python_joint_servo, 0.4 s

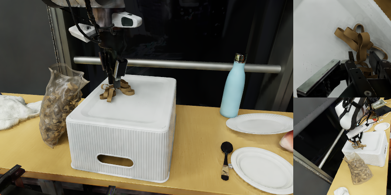R joints 4 25 -4 -109 2 134 38, 627 0 199, -1 0 -100, 63 78 0, 32. Camera 88 -268 443, 86 25 -45, 29 -96 1
arm.servo_j([0.072, 0.431, -0.077, -1.909, 0.033, 2.344, 0.664])
arm.gripper.move(0.032)

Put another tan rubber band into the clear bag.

arm.servo_j([0.074, 0.454, -0.075, -1.906, 0.035, 2.364, 0.666])
arm.gripper.move(0.000)
